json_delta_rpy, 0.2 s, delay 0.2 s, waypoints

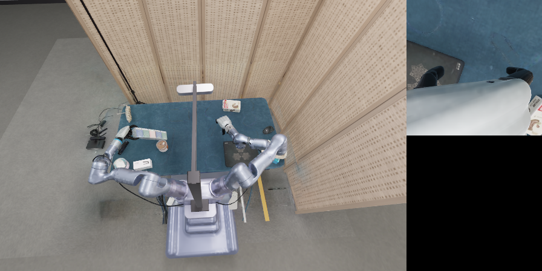R 438 -180 212, -1 14 -99, 94 35 4, 94, tips -1 75 137, -8 155 143, -18 87 88, -34 86 78, -51 86 70. L 420 427 223, 14 -77 -63, 99 11 8, 68, tips -8 89 123, 2 146 142, 15 85 91, 30 85 78, 46 87 67. Camera -184 -21 1300, 46 -2 -89, -5 -100 0

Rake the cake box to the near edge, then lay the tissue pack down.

{"right": {"position": {"x": 2.6, "y": 3.7, "z": 4.5}, "rotation": {"roll": 12.9, "pitch": 3.7, "yaw": -0.6}, "grip": 0.99, "thumb": {"thumb_x": 0.1, "thumb_y": 1.1, "thumb_z": -0.6}, "index": {"index_x": -0.1, "index_y": -1.0, "index_z": 0.2}}, "left": {"position": {"x": -62.1, "y": -8.7, "z": -0.4}, "rotation": {"roll": -0.8, "pitch": 2.5, "yaw": 0.2}, "grip": 0.25, "thumb": {"thumb_x": 0.1, "thumb_y": -1.5, "thumb_z": 1.6}, "index": {"index_x": 0.0, "index_y": -0.1, "index_z": 0.0}}}
